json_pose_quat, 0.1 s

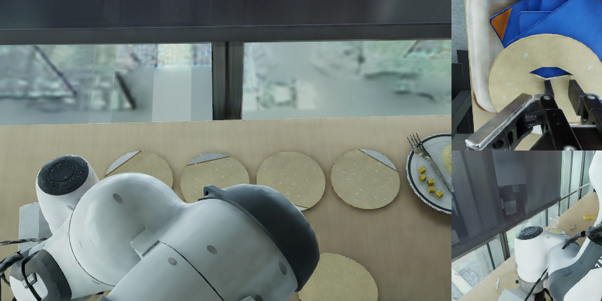R 479 402 40, 1 1 -100, 99 11 1, 24. Camera -10 190 1211, 53 0 -85, -1 -100 0
{"arm": {"position": [0.479, 0.402, 0.040], "rotation": [0.002, -0.666, -0.746, -0.007], "gripper": 0.024}}

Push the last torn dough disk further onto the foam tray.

{"arm": {"position": [0.479, 0.403, 0.040], "rotation": [0.001, -0.666, -0.746, -0.005]}}
